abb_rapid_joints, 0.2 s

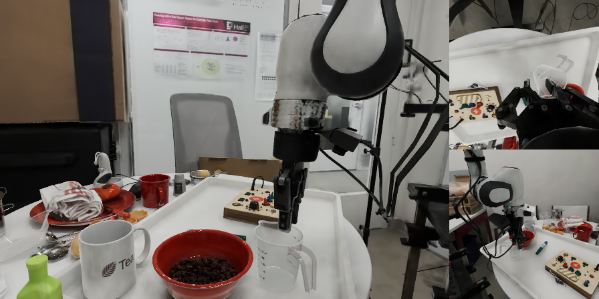R joints -6 26 7 -149 7 175 -2, 423 18 97, 1 8 -100, 9 99 8, 42. Camera 348 474 310, 40 -90 -18, -91 -41 2
MoveAbsJ [-6.1,25.9,6.8,-148.6,7.2,175.4,-1.9], vmax, fine, tool0;
g_MoveTo 41.9;

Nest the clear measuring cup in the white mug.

MoveAbsJ [-6.1,28.5,6.6,-146.9,6.9,176.3,-2.3], vmax, fine, tool0;
g_MoveTo 42.0;
